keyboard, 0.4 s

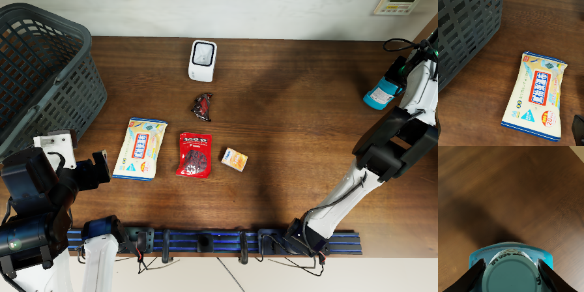R 565 691 498, 34 83 44, 79 0 -61, 32. L -304 587 199, -13 67 73, 98 -1 18, 95. Camera 843, 1 93 37, 100 -1 0

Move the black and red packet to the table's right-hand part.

R> s1 z33
